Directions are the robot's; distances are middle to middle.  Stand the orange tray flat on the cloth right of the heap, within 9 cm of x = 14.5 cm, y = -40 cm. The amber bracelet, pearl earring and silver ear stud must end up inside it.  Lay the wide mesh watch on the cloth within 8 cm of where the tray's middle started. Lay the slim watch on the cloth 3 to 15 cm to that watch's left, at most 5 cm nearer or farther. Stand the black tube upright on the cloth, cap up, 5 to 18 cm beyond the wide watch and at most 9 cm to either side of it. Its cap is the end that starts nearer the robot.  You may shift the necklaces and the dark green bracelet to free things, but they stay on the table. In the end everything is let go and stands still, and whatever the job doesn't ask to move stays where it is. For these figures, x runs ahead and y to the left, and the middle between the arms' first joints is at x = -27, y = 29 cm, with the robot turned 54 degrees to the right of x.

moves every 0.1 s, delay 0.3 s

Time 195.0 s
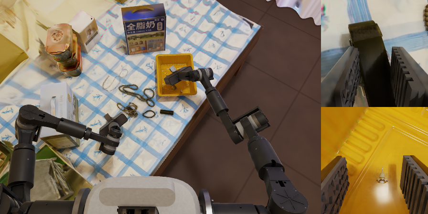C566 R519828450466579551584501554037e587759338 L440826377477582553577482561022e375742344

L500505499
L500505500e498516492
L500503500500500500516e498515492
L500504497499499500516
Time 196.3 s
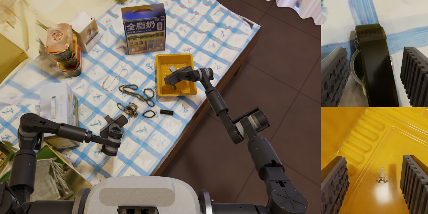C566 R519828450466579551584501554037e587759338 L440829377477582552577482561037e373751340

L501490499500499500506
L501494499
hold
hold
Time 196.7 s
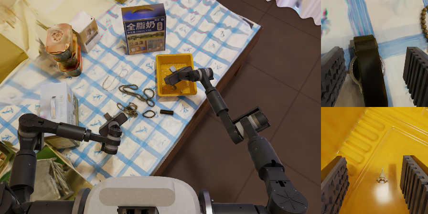C566 R519828450466579551584501554037e587759338 L440823377477582553577482561042e372752339

hold
L500500503499500500500e501498501
L501501510496499502500e507494504
L504499517492497503500e515489508
L510496521489496502500e522485511
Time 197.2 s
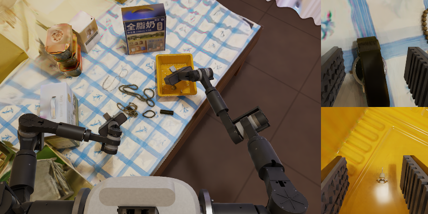C566 R519828450466579551584501554037e587759338 L439823377476582552577483562043e373751340

L514492522487496501500e525482511
L518489519487496498500e526481511
L522487516488496496500e524481509
L520487512491497496500e520485507
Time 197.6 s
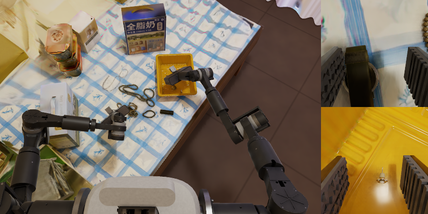C566 R519828450466579551584501554037e587759338 L441823384471588538574496567043e379747343

L514491508495499497500e513491504
L506496503e505496501
L501498501
hold
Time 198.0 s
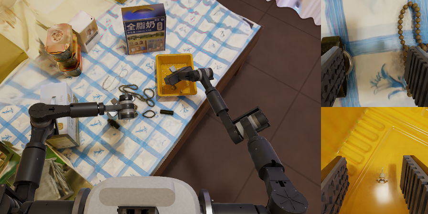C566 R519828450466579551584501554037e587759338 L448819389474594522571504570043e387740346

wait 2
L501503501498499499500e501500500
L504508505492498495500e503499500
L509512510487496489500e504497501
L514510517486494484500e504496501
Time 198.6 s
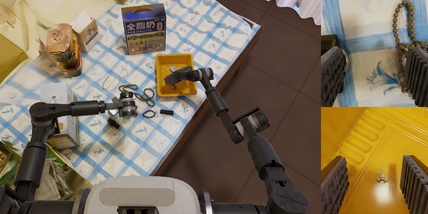C566 R519828450466579551584501554037e587759338 L449818390475595520571504570043e388739346

L517505522488493481500e505496501
L516501522492493483500e504497501
L509499516496495489500e504498501
L503499507498498496500e502499500
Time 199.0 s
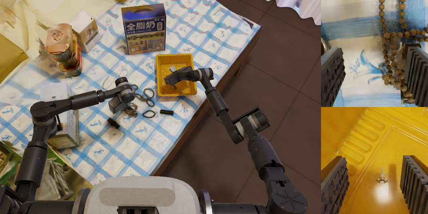C566 R519828450466579551584501554037e587759338 L455823394493600500568504573043e390738347

hold
hold
hold
hold
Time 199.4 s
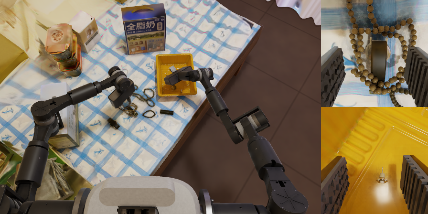C566 R519828450466579551584501554037e587759338 L458823399507600494564500577043e391738347

L501504501500500500481
L502508501500500500481
L503511500500500500494
L502511500
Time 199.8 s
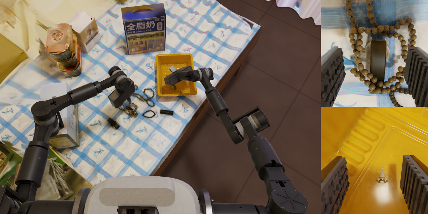C566 R519828450466579551584501554037e587759338 L458823400507600494564500577036e391738347

L501508500
L500507499
L500508499
L500508500
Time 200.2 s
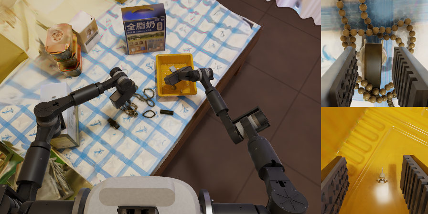C566 R519828450466579551584501554037e587759338 L460826400508600494564499577025e393739346

L500506500
L500506499
L500506499
L500505500
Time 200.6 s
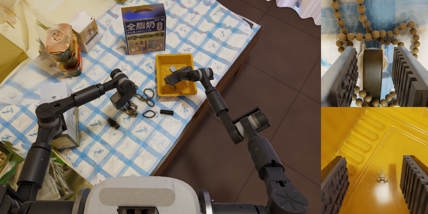C566 R519828450466579551584501554037e587759338 L460829400508600494564499577025e394741346

L500503500
hold
L500501499500500500475
L500500500500500500475
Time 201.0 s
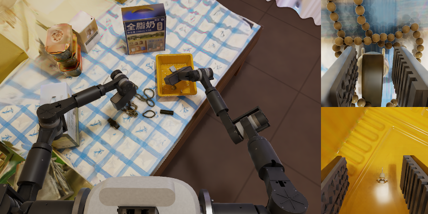C566 R519828450466579551584501554037e587759338 L460831400508600494564499577025e395742346

L499500500500500500486
L500500499500501500488
L500500500500500500488
L500500500500500500490
